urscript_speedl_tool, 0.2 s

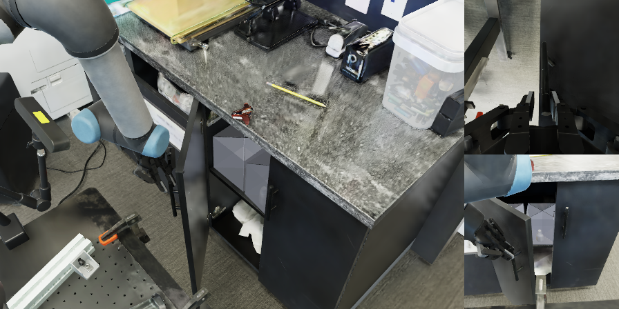R -180 937 753, 41 82 -40, 70 1 72, 22. Camera 1179, 0 74 68, 100 0 0

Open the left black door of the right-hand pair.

speedl(in_tool([0.041, -0.026, -0.028, 0.14, -0.01, 0.17]), a=5)
rq_move(190)
